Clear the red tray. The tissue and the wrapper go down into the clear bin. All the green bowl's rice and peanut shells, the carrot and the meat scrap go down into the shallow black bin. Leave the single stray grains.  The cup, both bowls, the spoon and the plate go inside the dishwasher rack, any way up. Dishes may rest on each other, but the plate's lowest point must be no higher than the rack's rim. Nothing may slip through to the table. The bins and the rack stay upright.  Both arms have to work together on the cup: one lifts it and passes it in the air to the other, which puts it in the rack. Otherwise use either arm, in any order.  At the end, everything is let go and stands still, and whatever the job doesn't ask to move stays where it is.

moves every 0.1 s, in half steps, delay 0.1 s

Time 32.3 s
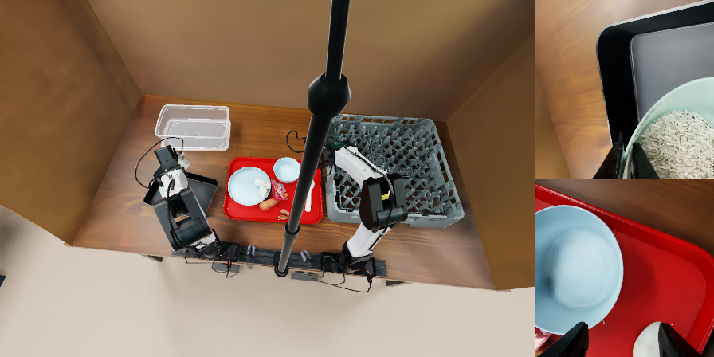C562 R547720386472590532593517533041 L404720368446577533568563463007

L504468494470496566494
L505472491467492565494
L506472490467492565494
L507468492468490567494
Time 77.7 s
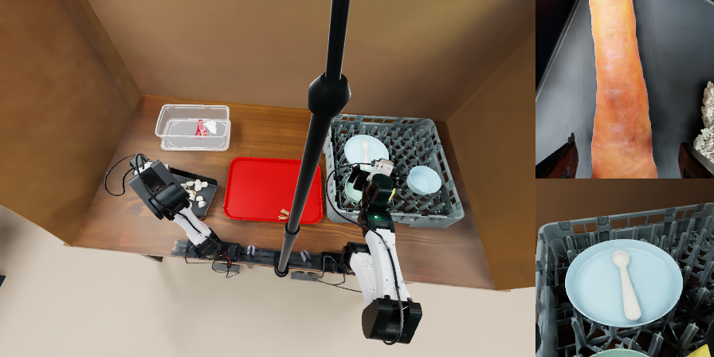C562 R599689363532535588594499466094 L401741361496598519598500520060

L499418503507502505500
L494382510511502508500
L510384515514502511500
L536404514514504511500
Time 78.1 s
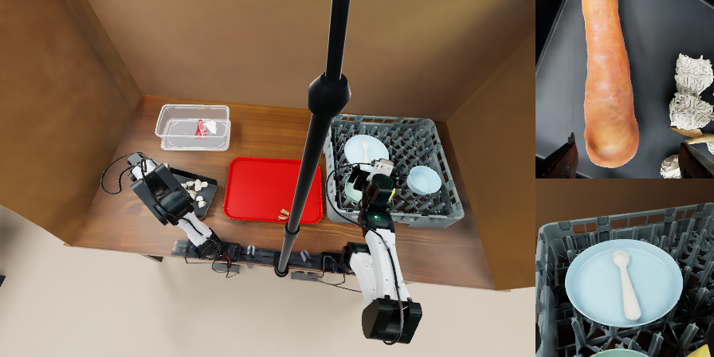C562 R599689363532535588594499466094 L403732359498598518598499519060

L592438497507508505500
L636462486504510503500
L662480471500508500506
L663484464498504501506
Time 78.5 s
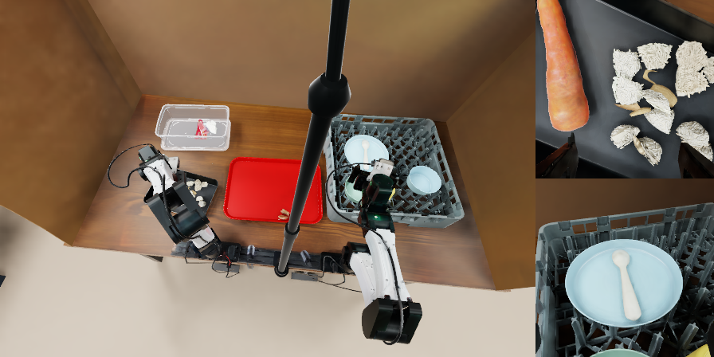C562 R599689363532535588594499466094 L419722358497597523599500511061

L658486462499498503500
L652488461499494503500
L642492459497490504500
L633494457497486504500
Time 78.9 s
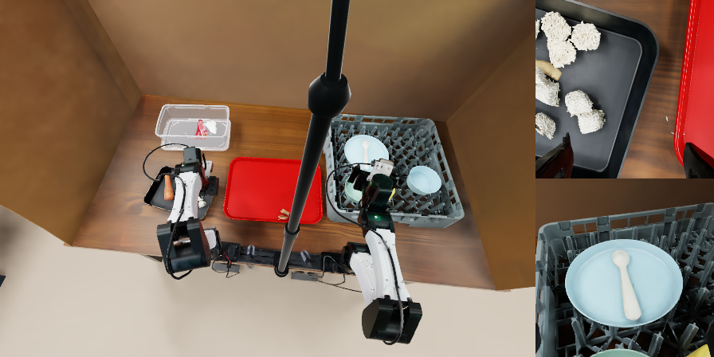C562 R599689363532535588594499466094 L450719353502598522600499497065

L626496458500484504500
L625496459502482504500
L626496458502482504500
L634494459502480504500
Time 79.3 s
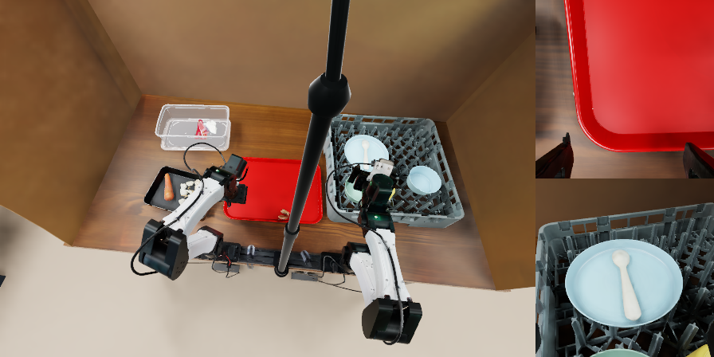C562 R599689363532535588594499466094 L476720345503598518599499489065

L643488465507482501500
L651484468511482499500
L649484471511484499500
L650484473512486496500
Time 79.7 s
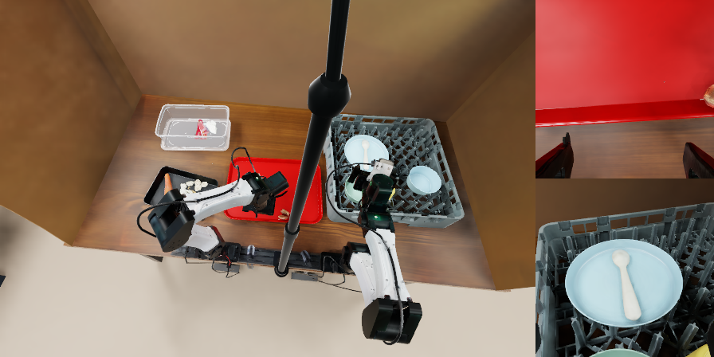C562 R599689363532535588594499466094 L500721335501599515599501485065

L619484484511488495500
L589484490511488495500
L550484502511490495500
L526486507510492497500
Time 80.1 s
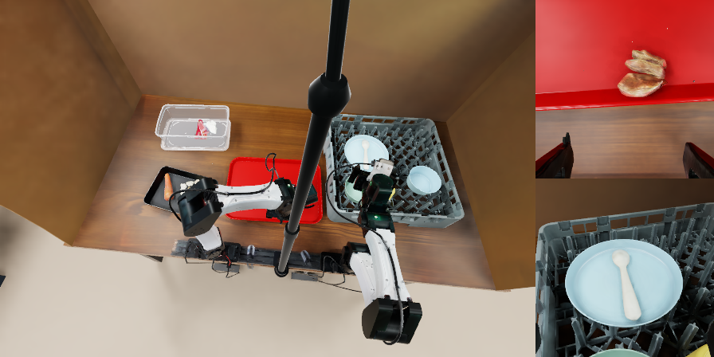C562 R599689363532535588594499466094 L519720330502599515599500487065

L512486510510494497500
L510486511511496499500
L510488511511496499500
L510488511511496499500
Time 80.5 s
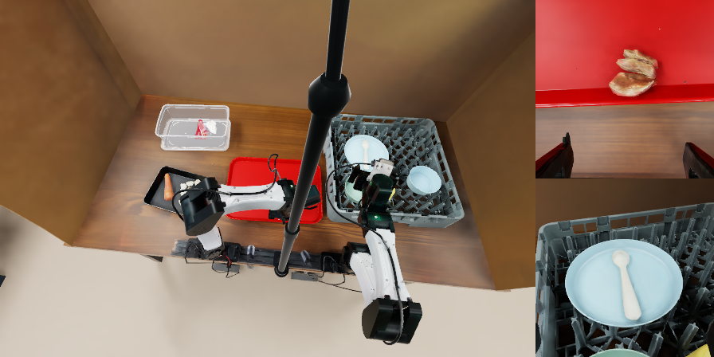C562 R599689363532535588594499466094 L520720330502599516599500489065

L507490510506498499500
L503494505
L501498502
L498500501
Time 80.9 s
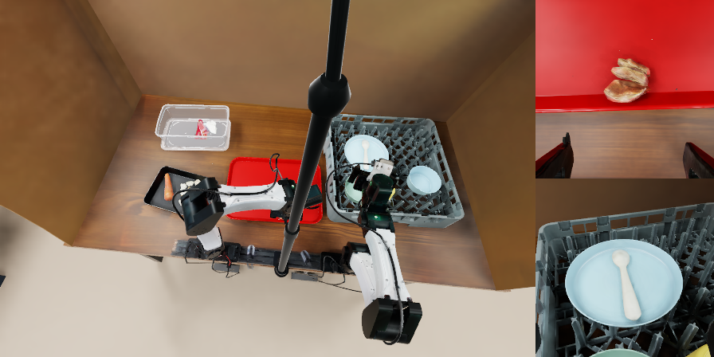C562 R599689363532535588594499466094 L521719331503598519599499490065

hold
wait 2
L499518503500504500500
L497538508500506500500
L491574513499510503500
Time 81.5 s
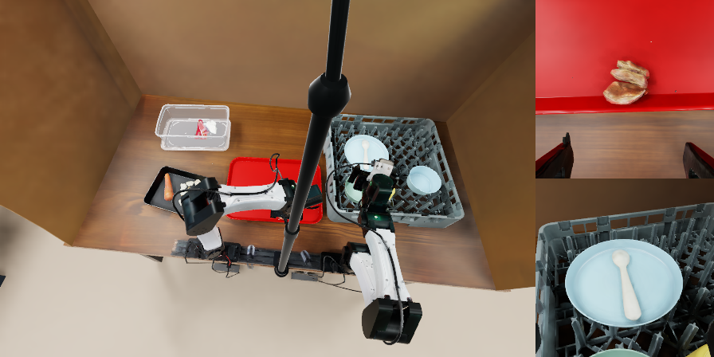C562 R599689363532535588594499466094 L522719332504598520599498490065

L475604512497514508500
L471612514496512511500
L475606512496510511500
L480588510495508509500
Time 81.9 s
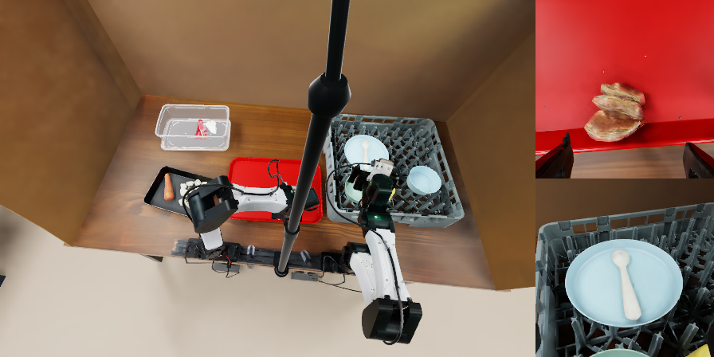C562 R599689363532535588594499466094 L524733335507597521599496486065

L479576508495506509500
L479550502495504507500
L479530497495504507500
L478518495496504504500
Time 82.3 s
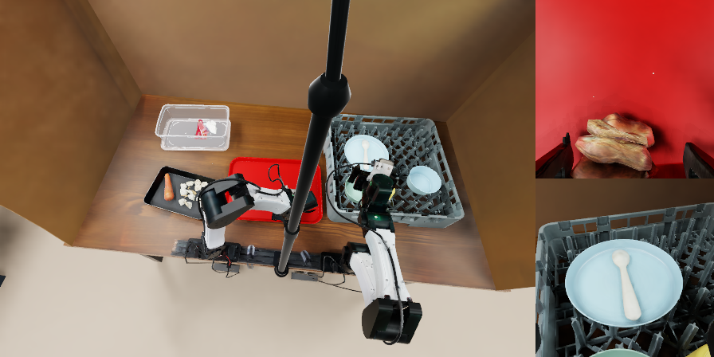C562 R599689363532535588594499466094 L524742336505598521599498484065

L480514496496502504500
L480514496496502504500
L482514495
L484512495
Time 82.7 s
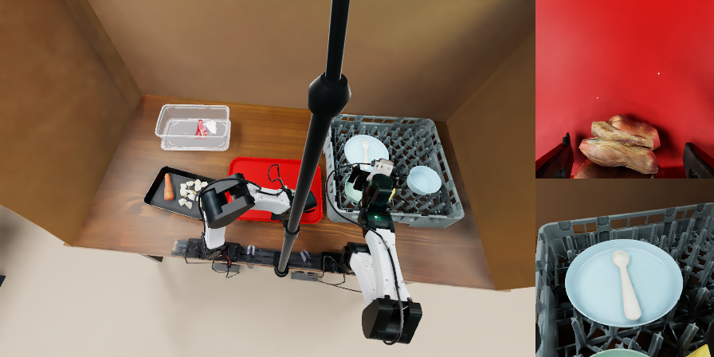C562 R599689363532535588594499466094 L523743336504598521599499483065

L491508495
L496504497
L496504497
L496504497
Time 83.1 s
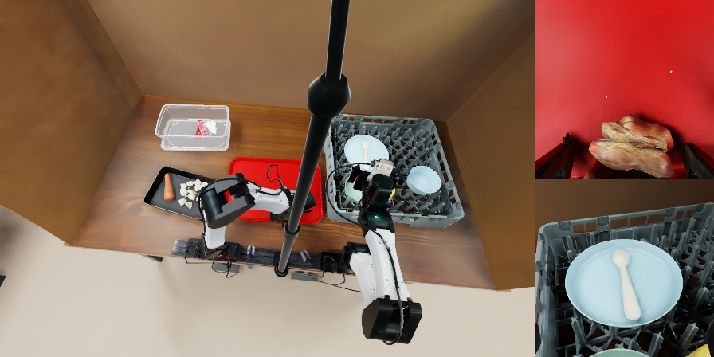C562 R599689363532535588594499466094 L522744336504598520598500482065

L496504497498500501460
L496504497498500501460
L494504496498498501460
L495504498499498503466
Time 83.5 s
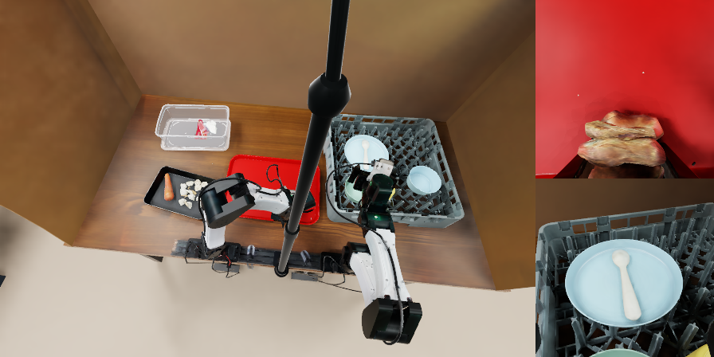C562 R599689363532535588594499466094 L522744336504598520598499482035

L495504498499498503466
L495502498498498501466
L497482499503500496490
L501460502505500491490
L504422504505500488490
L513384509508498485490
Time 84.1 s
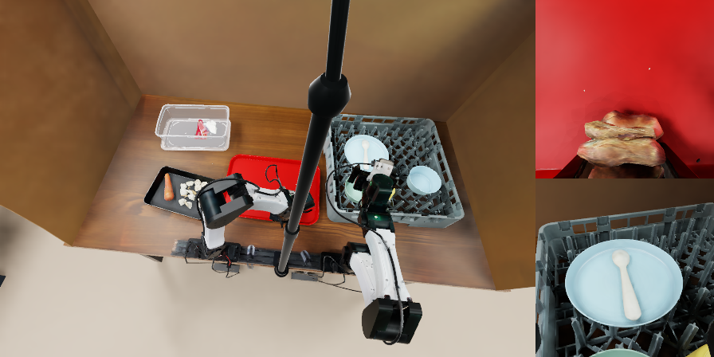C562 R599689363532535588594499466094 L520743335503598519598500482035

L500388522509496482490
L487404537510492479490
L432432547508488485490
L391452549506488490490
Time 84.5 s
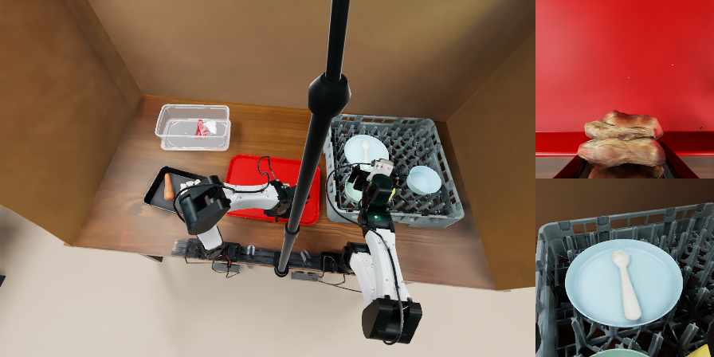C562 R599689363532535588594499466094 L514730338504598520599498487035

L358466546502490495490
L355472545502492495490
L358476541503496496490
L358478539503500496490
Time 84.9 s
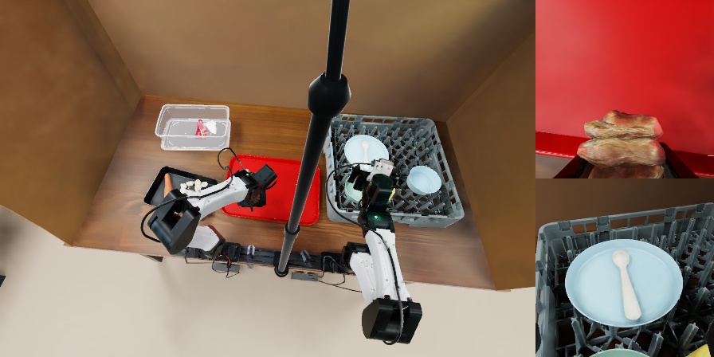C562 R599689363532535588594499466094 L487727346501598520600498504035

L357482535504504498490
L358486534504506498490
L357488530504508498490
L356492529502510499490
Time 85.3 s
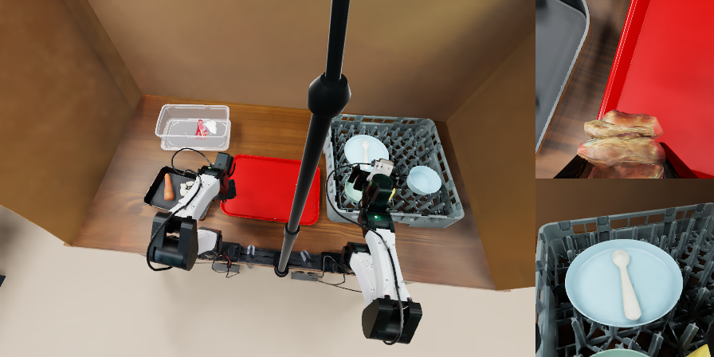C562 R599689363532535588594499466094 L459726351497598518598499518035

L359498531504512500490
L362496541507512501490
L392516549513514503490
L423540547515514504490
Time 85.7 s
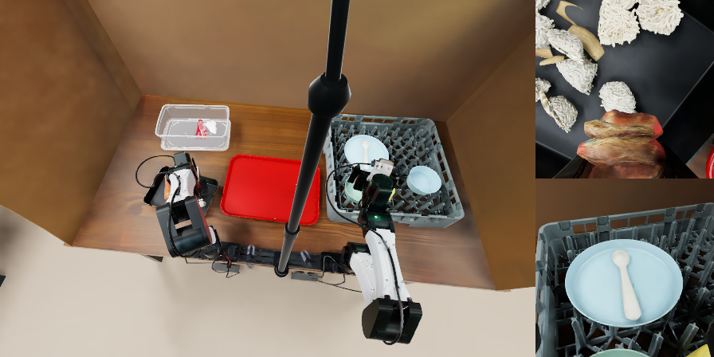C562 R599689363532535588594499466094 L436730351497599512597499526035

L463550534512514501490
L491554513506512499490
L504530509504510498490
L504506512504508500490
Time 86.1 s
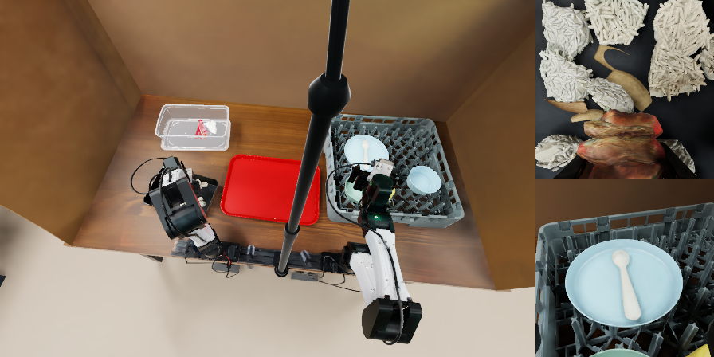C562 R599689363532535588594499466094 L426740356496599517598500522035

L502498513506506499526
L502496513506504499526
L504496512505504497522
L501492515506504499500
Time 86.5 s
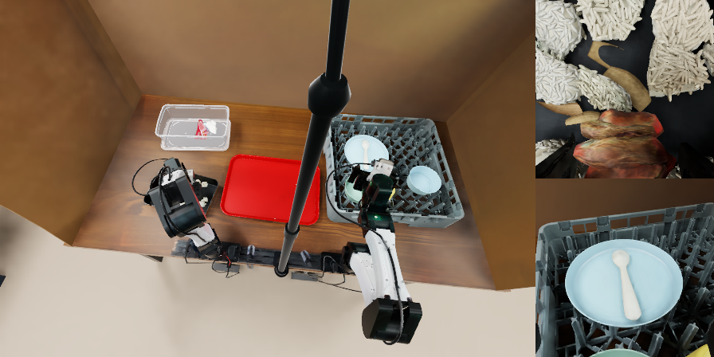C562 R599689363532535588594499466094 L426741355496599516598500520059

L498472519510502502500
L495452521511502504500
L493412521514500506500
L486374531520500508500
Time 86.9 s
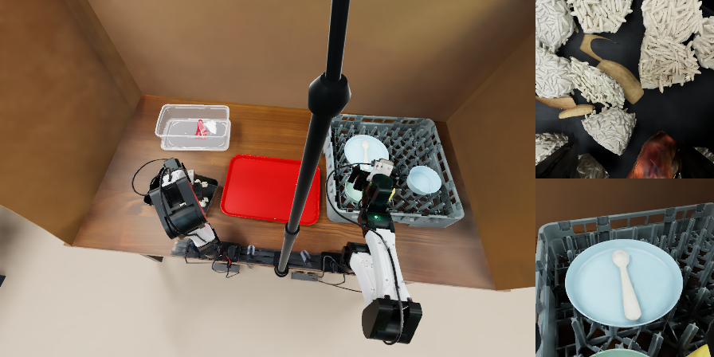C562 R599689363532535588594499466094 L428739354498599515598499520060

L485350537533500513534
L485346534545500514534
L489372523544500512518
L494396519540502509500
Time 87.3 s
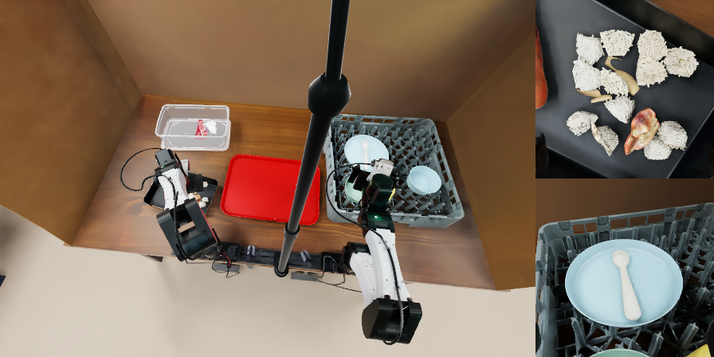C562 R599689363532535588594499466094 L426719357493595529598501520093

L498436514525502506500
L499458512515502504500
L499470512510502502500
L498472510508502503500
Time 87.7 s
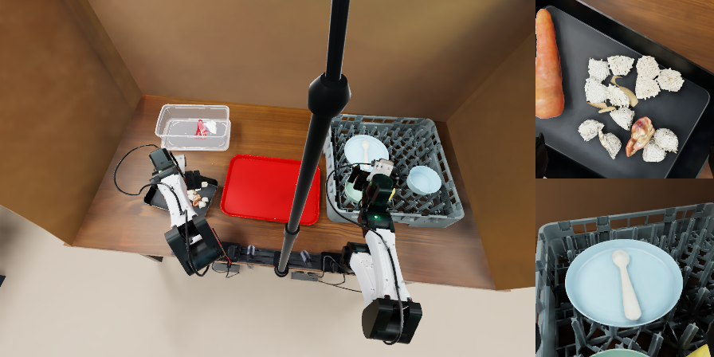C562 R599689363532535588594499466094 L426713357492592539598500520094

L496472511508502503500
L495472509509500505500
L495476509508500503500
L498484505
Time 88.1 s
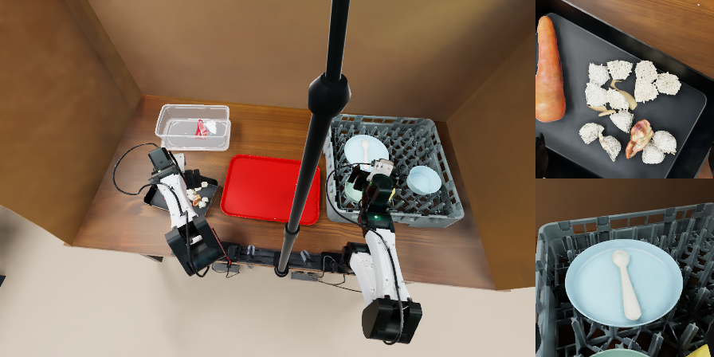C562 R599689363532535588594499466094 L426711358492591541598500519094

L499492503
hold
hold
hold
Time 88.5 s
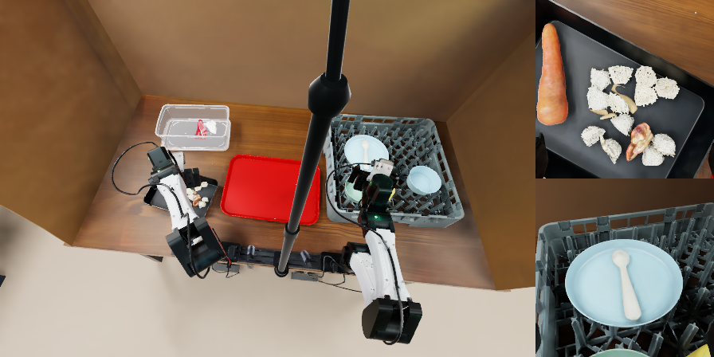C562 R599689363532535588594499466094 L426709359491590543598500519094

hold
hold
hold
hold
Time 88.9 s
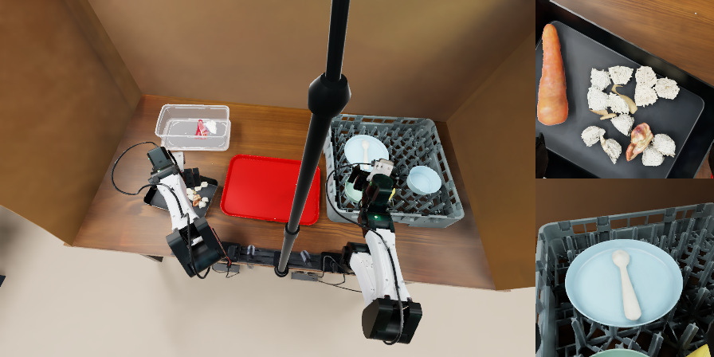C562 R599689363532535588594499466094 L426709359491590543598500519094

hold
hold
hold
hold
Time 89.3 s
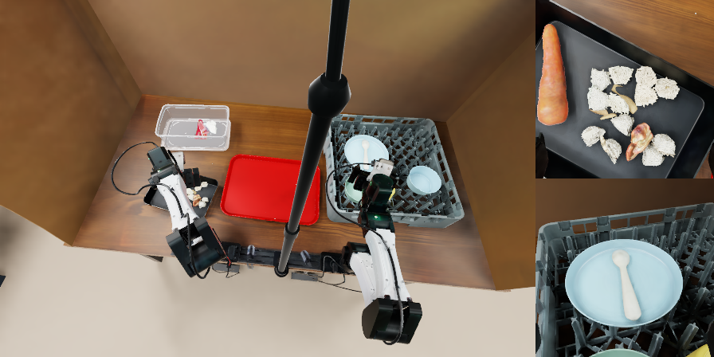C562 R599689363532535588594499466094 L426709359491590543598500519094

hold
hold
hold
hold
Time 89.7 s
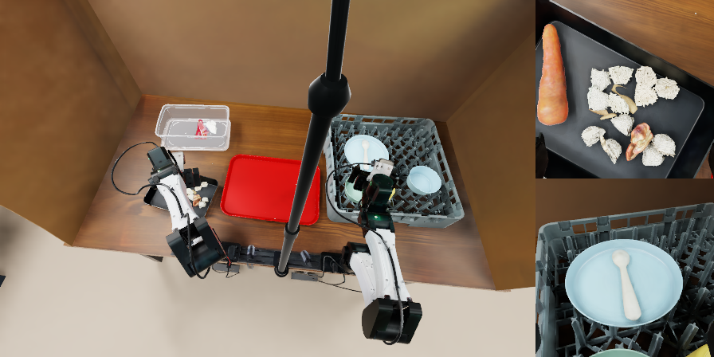C562 R599689363532535588594499466094 L426709359491590543598500519094

done
